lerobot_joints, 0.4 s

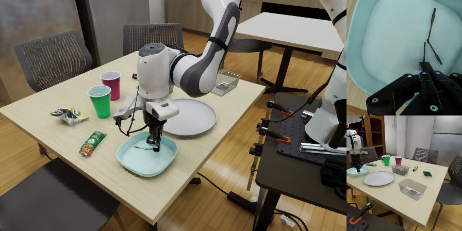R joints -14 47 40 -115 -50 143 -135, 517 275 31, 0 2 -100, 23 -97 -2, 3. Camera 215 790 583, 35 -74 -58, -91 -42 -1
{"j1.pos": -13.6, "j2.pos": 46.9, "j3.pos": 40.0, "j4.pos": -114.5, "j5.pos": -50.4, "j6.pos": 142.6, "j7.pos": -135.3, "grip.pos": 3}

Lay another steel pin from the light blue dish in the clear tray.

{"j1.pos": -16.0, "j2.pos": 42.8, "j3.pos": 42.9, "j4.pos": -116.8, "j5.pos": -47.4, "j6.pos": 140.1, "j7.pos": -137.1, "grip.pos": 0}
